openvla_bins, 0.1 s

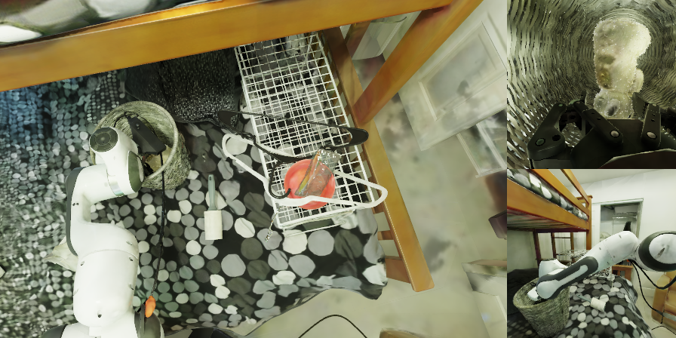R -399 -12 1027, -8 18 98, 71 70 -7, 74. Camera 1070, 1 -26 -97

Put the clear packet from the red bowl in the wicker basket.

131 120 111 131 129 132 212
